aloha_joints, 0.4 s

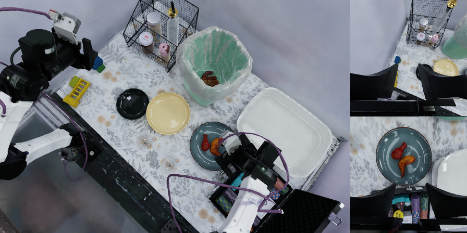R joints 3 104 81 -53 -31 -76, 378 -226 106, 16 52 -84, 98 -14 10, 91. L joints 11 60 77 -47 -8 -1, 287 380 333, 82 30 -49, 31 -95 -6, 59. Camera 188 -95 963, 18 16 -97, 66 -75 0
[0.184, 1.050, 1.349, -0.820, -0.138, -0.023, 0.64, 0.061, 1.822, 1.414, -0.932, -0.546, -1.335, 0.99]

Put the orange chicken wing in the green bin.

[0.320, 1.019, 1.285, -0.876, -0.050, -0.028, 0.65, 0.108, 1.888, 1.434, -1.009, -0.528, -1.387, 0.99]
